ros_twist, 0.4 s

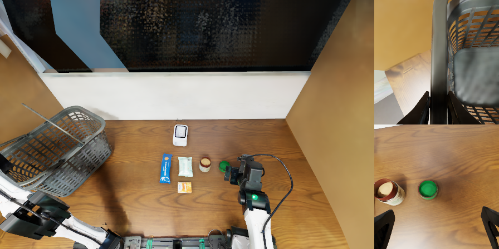R 269 -296 204, 74 -12 -67, -16 -99 0, 97. L 211 659 327, 20 53 -82, 84 -53 -14, 19. Camera -49 -47 916, 64 -1 -77, -2 -100 0

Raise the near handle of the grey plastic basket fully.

right_twist: {linear: {x: 0.000, y: 0.000, z: 0.000}, angular: {x: 0.00, y: 0.00, z: 0.00}}
right_gripper: {position: 0.097}
left_twist: {linear: {x: 0.000, y: 0.000, z: -0.002}, angular: {x: 0.00, y: 0.00, z: 0.00}}
left_gripper: {position: 0.016}
